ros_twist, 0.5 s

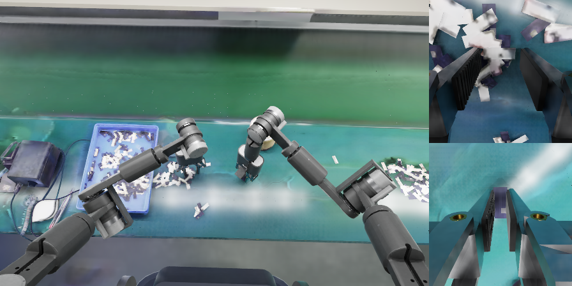R 479 -106 26, 1 1 -100, 67 74 1, 10. L 498 92 21, 0 1 -100, 22 -97 -1, 39. Camera 20 2 1193, 45 1 -89, 3 -100 1

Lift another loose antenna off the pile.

right_twist: {linear: {x: -0.001, y: 0.001, z: -0.010}, angular: {x: 0.00, y: 0.00, z: 0.00}}
right_gripper: {position: 0.022}
left_twist: {linear: {x: -0.001, y: -0.001, z: -0.010}, angular: {x: 0.00, y: 0.00, z: 0.00}}
left_gripper: {position: 0.000}
